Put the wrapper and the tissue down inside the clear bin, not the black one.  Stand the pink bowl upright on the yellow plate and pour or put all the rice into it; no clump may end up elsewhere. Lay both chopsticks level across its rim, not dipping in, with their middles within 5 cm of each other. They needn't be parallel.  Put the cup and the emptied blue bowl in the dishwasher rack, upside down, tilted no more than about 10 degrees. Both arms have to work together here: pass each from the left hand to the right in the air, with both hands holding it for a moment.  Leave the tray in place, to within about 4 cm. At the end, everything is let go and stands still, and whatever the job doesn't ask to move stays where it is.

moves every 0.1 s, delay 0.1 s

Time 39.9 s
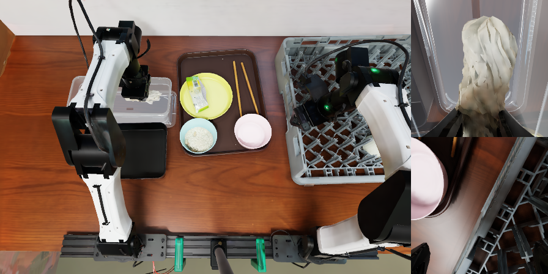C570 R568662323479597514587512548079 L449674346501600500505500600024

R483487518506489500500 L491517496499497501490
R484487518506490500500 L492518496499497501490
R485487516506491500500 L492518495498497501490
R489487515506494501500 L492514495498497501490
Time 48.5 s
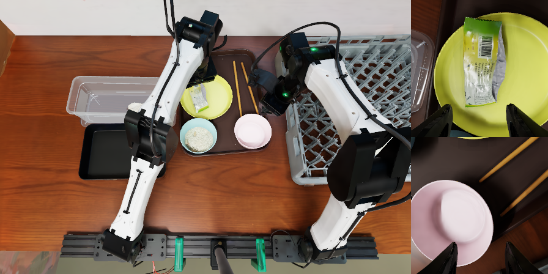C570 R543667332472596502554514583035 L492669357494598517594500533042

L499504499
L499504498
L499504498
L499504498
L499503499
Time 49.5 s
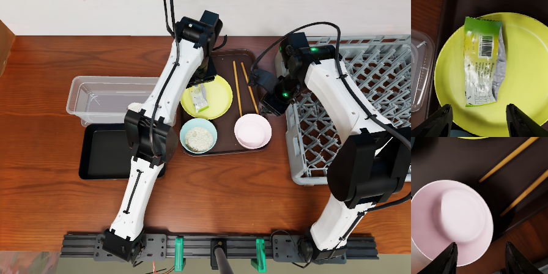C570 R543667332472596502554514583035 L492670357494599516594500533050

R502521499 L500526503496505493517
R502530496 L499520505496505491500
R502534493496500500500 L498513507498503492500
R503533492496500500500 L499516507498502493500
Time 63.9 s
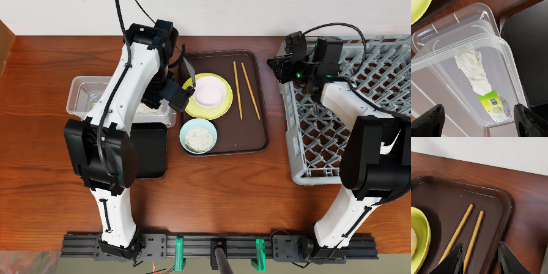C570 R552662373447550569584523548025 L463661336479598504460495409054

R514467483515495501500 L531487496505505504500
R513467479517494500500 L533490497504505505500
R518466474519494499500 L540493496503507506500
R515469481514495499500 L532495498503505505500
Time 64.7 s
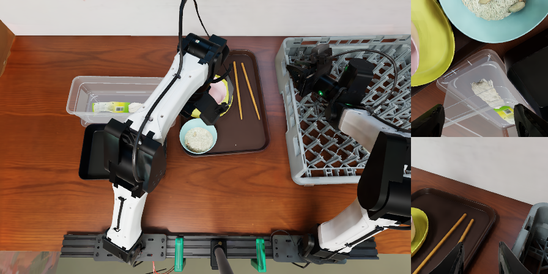C570 R564654362444528578582507556025 L484662331470595507446489417054

R514470461520494495500 L537508495503506505500
R511472464518494495500 L529506497503504504500
R508476468515494495500 L523502499504503503500
R506479472513494496500 L518499500504502502500
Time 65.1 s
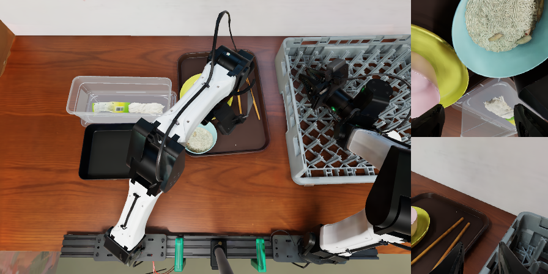C570 R570649352443515581581494558025 L495668328466594507440485421054

R504480475512495496500 L516497500504502502500
R503482478511495496500 L514497500504502501500
R502483483509496497500 L512496501504501501500
R502484486507497497500 L509494502504501501500
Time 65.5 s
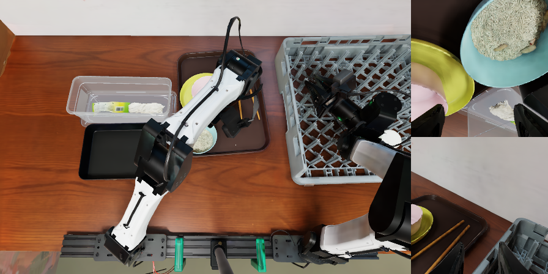C570 R572646346442509581579485559025 L498670328465593508438484423054

R502485487507497497500 L507494502504500500500
R502484487508497497500 L506493501504500500500
R502484487507497497500 L506492501504500500500
R502486486506498497500 L506492501504500500500
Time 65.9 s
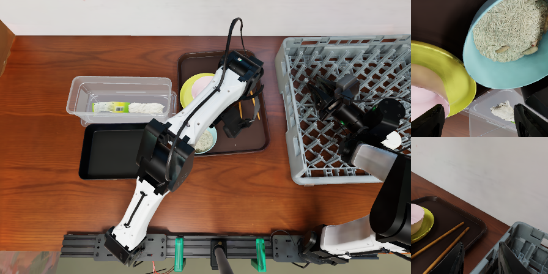C570 R572645343441506580578482559025 L499670328465593509438484423054

R502485488506498497500 L505492502504500500500
R501486491506498497500 L503494501
R501487494505498498500 L500496501
R501488495504499498500 L500497500
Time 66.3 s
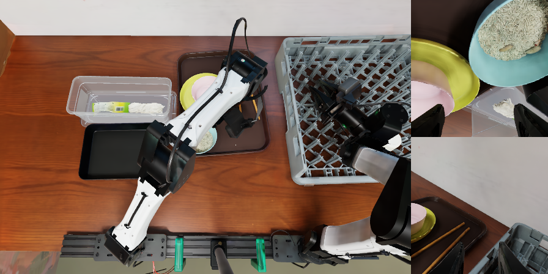C570 R573644341440504580578479560025 L500669328464593511438486423054

R501489495503499498500 L500498500
R501490495503499498500 L500498500
R500491496503499499500
R500495498
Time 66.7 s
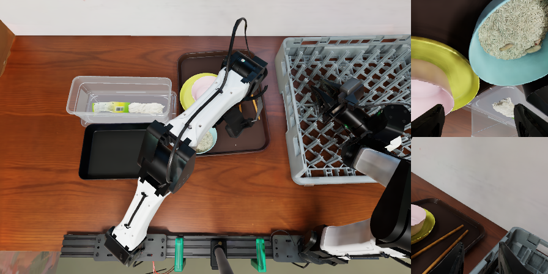C570 R573642340440503580577477559025 L500669328464593512438486422054

R500498499 L501498500
hold
hold
hold
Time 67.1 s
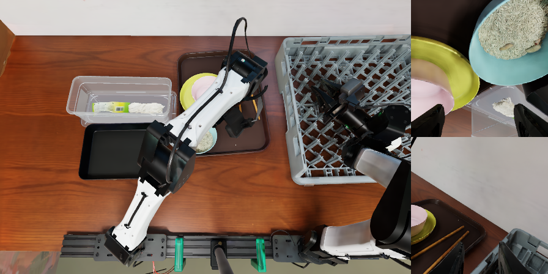C570 R573642340439503579577476560025 L500668328464593512438486422054

hold
hold
hold
R500500500499500500540 L501506500501501503476
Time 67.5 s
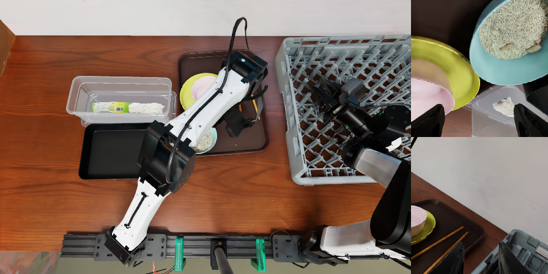C570 R573642340439502579577476560025 L500668328464593512438486422054

R500500500499500500540 L501512500503501506476
R500500500500500500540 L501523500504502510488
R500501501500500500525 L499533498504501513500
R500502501499500500513 L495532497502500512500
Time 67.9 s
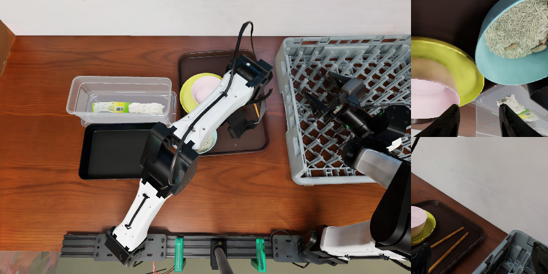C570 R573641340439502579577476560082 L502669328461591517437488423031

L493534498500499510500
L492532499499499507500
L492532498499499506500
L492530496497499506500
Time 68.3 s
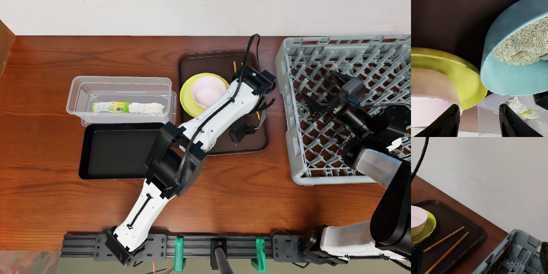C570 R573641340439502579577477560089 L503675329456588521437487423031

L493528495497500505500
L494527496497500505500
L493526495497500505500
L493525496497500504500
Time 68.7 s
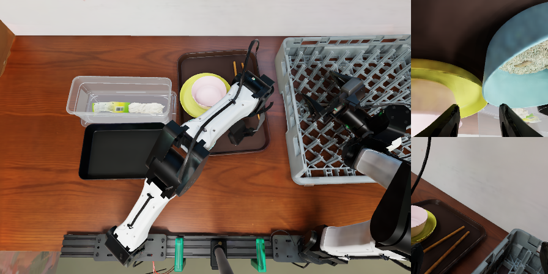C570 R573642340439503579577477560089 L502679329455587521438487423031

L493526495496499504500
L493525495496499504500
L493522495496499504500
L493520495496500504500
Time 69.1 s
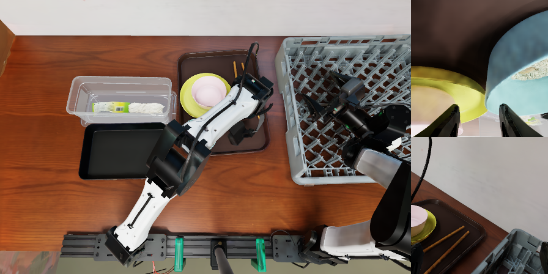C570 R573642340439503579577477560089 L502681329455587521438487423031

L493519495497500504500
L493519495497500504500
L493518494496500504500
L494513496497500503500
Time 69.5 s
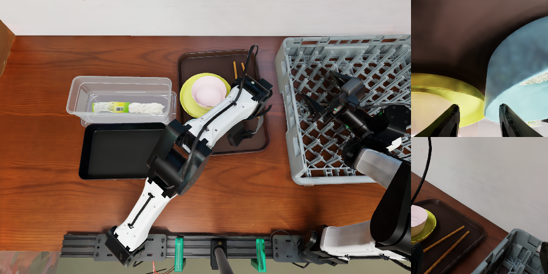C570 R573642340439503579577477560089 L502683328454587520438485423031

L496508498
L498504500
hold
hold
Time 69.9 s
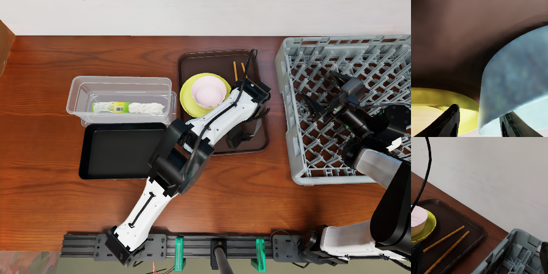C570 R573642340439503579577477560089 L501686327453586518438482423031

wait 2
L500500500500500500469
L500500500500500500469
L500500500500500500490
L501501498
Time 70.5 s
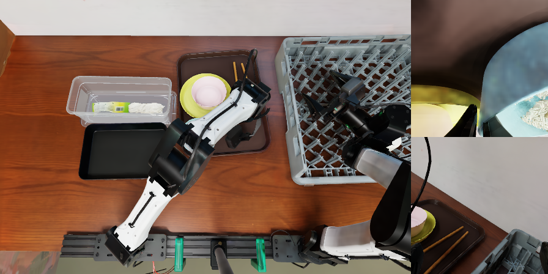C570 R573641340439503579577476560089 L501686328452585520438482424005

L502501498
L502501498
L503495499
L503488501
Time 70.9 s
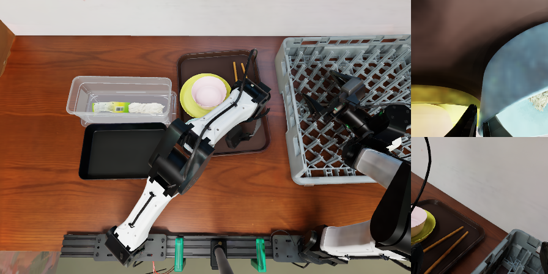C570 R573641340439503579577476560089 L501686328452585520438482424005

L504477503
L506467507502499497496
L506456507505500495496
L505451505506501494496
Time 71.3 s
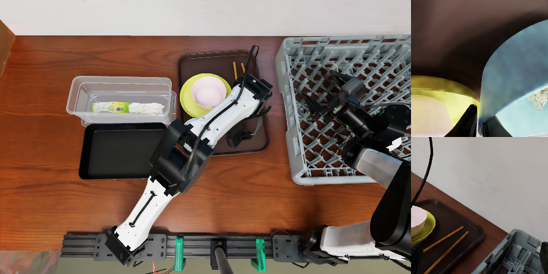C570 R573641340439503579577476560089 L501681327451586517438480424005

L503454504505501494496
L506443509509502490496
L508434514511503487496
L507438513510503488496
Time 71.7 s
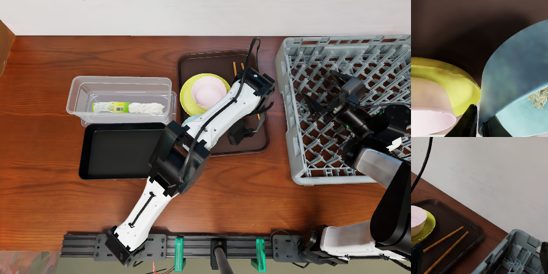C570 R573641340439503579577476560089 L502675327453587517437482424005

L510445524512504485496
L511454533513505483496
L508461530511505485496
L510461532512506484496
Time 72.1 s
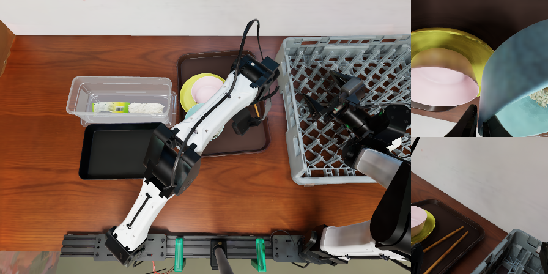C570 R573641340439503579577476560089 L506666334465590526434496425005

L514461536513507482496
L513460532513507483496
L512459533513507483496
L514459535513507482496
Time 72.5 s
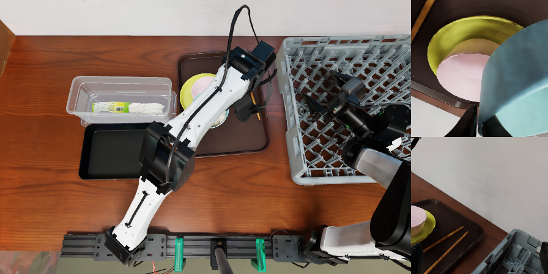C570 R573641340439503579577476560089 L511665344480591536431513429005

L511460529512506484496
L511459531512506484496
L512460531512507483496
L513460530512506484496
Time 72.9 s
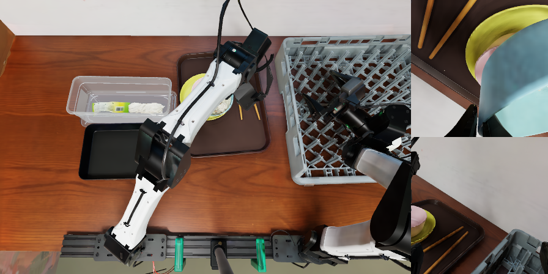C570 R573641340439503579577476560089 L515663354495589545431530434005

L510463526511506486496
L510465522510505488496
L508469519508505489496
L506471517508504491496
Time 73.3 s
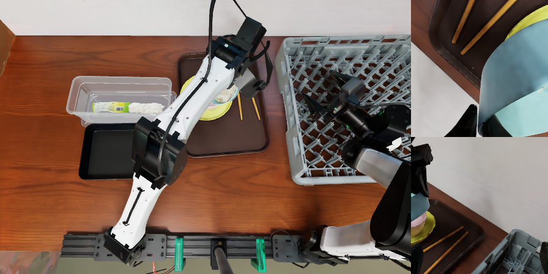C570 R573641340439503579577476560089 L519659362508585551433543439005

L504474516507503492496
L503476513506502494496
L503477513506502494496
L504478515507502493496
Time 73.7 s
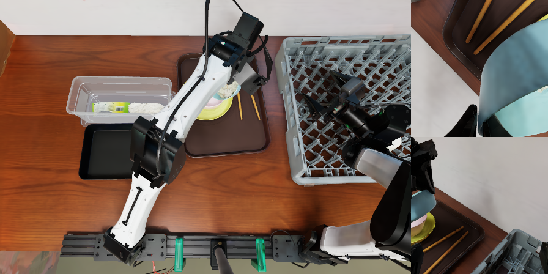C570 R573641340439503579577476560089 L520657365514583554434549442005

L503480515506502493496
L501483513505502495496
L500484510504501496496
L500483509504501497496
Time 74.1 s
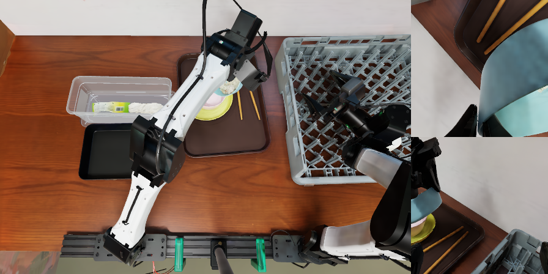C570 R573641340439503579577476560089 L522656367518581555436553444005

L500480508505501497496
L499479508505500497496
L498480507504500497496
L498480507504500497496
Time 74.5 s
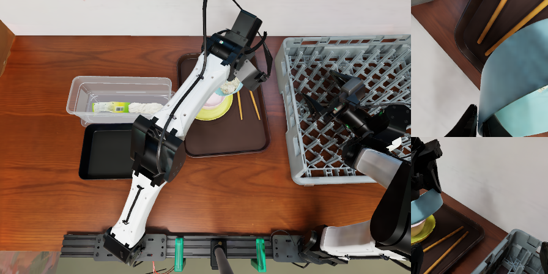C570 R573641340439503579577476560089 L522656368519581556436553445005

L498483506504500498496
L498490503
L499493501
L500493500
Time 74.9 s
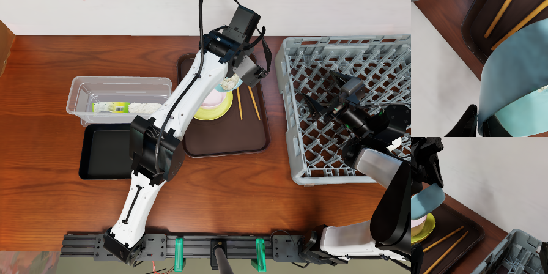C570 R573641340439503579577476560089 L521654369520579558437555446005

L500493500
L500493500
L500494500
L500494500
L500494500
L500494499
L500494499
L500495499
L500495499
L500496499
L500498499
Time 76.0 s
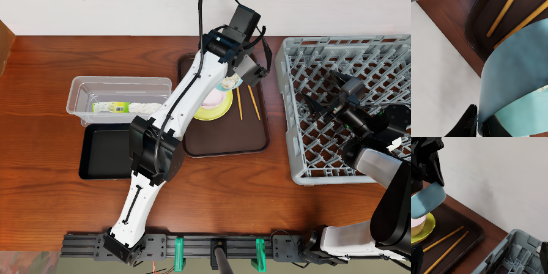C570 R573641340439503579577476560089 L522653369520579558437556447005

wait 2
L500502499
L500502499
L497502503498502496496
L494502507497504492496
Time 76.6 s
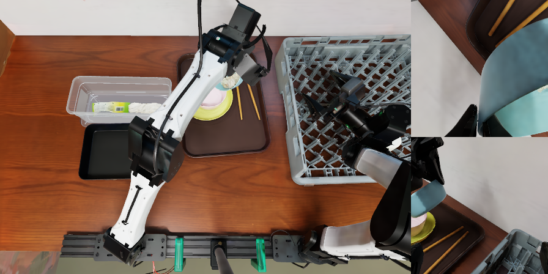C570 R573641340439503579577476560089 L522652370521578559437557447005

L494503507500502487496
L495505505502499485496
L499508499502497485496
L502510496502496484496
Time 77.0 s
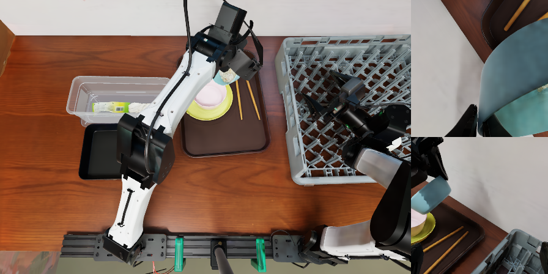C570 R573641340439503579577476560089 L520650374531570564445568452005

L495513494502495483496
L487515492502494483496
L482514491502493483496
L482512491502493483496
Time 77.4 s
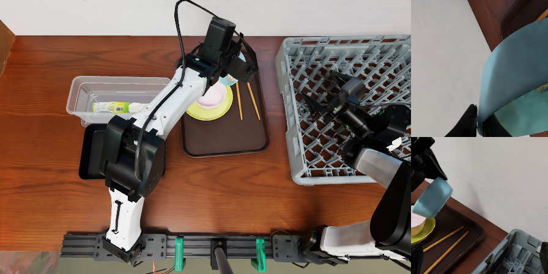C570 R573641340439503579577476560089 L519651374539556573460582458005

L483512489503493483496
L483513489503494483496
L483515489502494485496
L484515490501495486496
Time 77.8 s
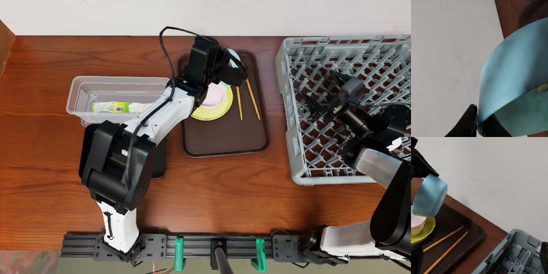C570 R573641340439503579577476560089 L513650371543540581479592466005

L485514490502495486496
L485512490503495486496
L485512490503495487496
L485513490503494487496
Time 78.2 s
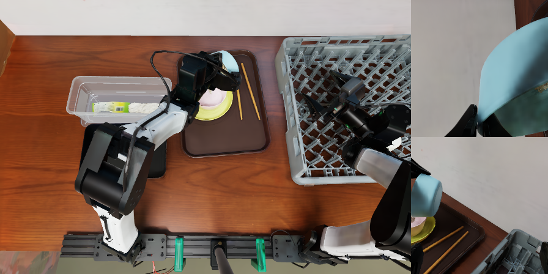C570 R573641340439503579577476560089 L509651369544525586494597475005

L483513490504493486496
L482513490504493486496
L485518494500494490496
L486522495498495492496
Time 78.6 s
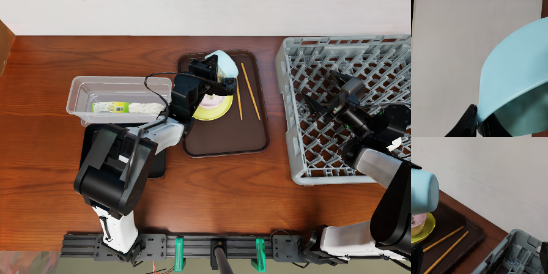C570 R573641340439503579577476560089 L506648365543507590509599488005

L486523495499495492496
L486526495499495492496
L489532498496496495496
L490537499494497496496
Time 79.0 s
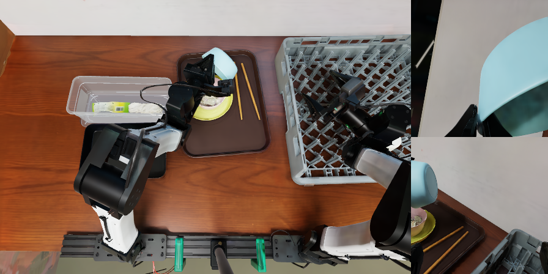C570 R573641340439503579577476560089 L504643362541494591519598498004

L489537499495498496496
L488535498497498495496
L489536498496498495496
L493538500494499497496
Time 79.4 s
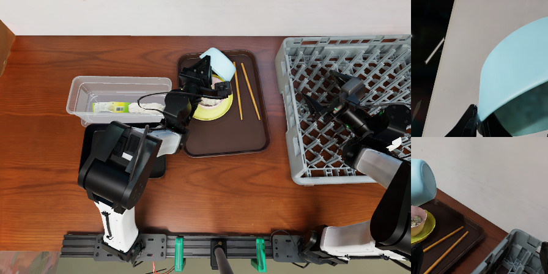C570 R573641340439503579577476560089 L501643361539485591525597505004

L495537501492499499496
L496535502492499500496
L496533502492499500496
L496532503492499500496
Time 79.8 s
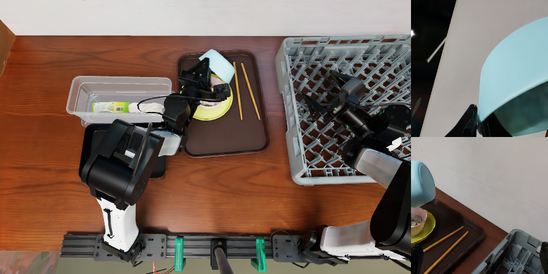C570 R573641340439503579577476560089 L501644360539484591527596505004

L496533503492499501496
L496528502493499501496
L498517501496499500496
L499506501
